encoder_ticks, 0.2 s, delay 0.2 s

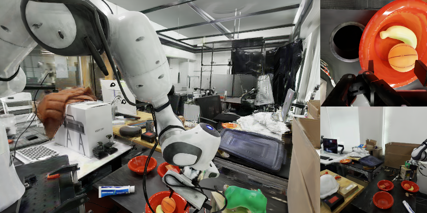R joints -47 56 22 -106 -8 147 -47, 525 -179 92, -8 30 -95, -34 89 31, 63. Camera 168 -564 577, 56 80 -20, 82 -57 0
1517,2684,2299,844,1952,3718,1519,63

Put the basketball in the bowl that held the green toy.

1662,2652,2225,775,1881,3818,1574,68
